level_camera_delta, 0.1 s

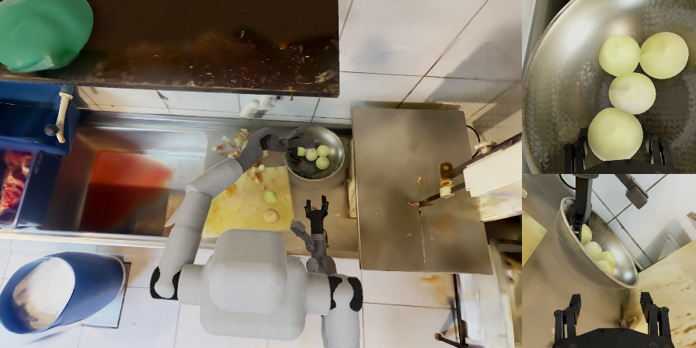R 220 1179 266, 3 9 100, 64 -77 5, 71. L 175 1246 515, 61 77 21, 6 22 -97, 66. Camera 1550, 0 95 31, 100 0 0

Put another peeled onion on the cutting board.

R500500500500500500501 L501500500500500500459
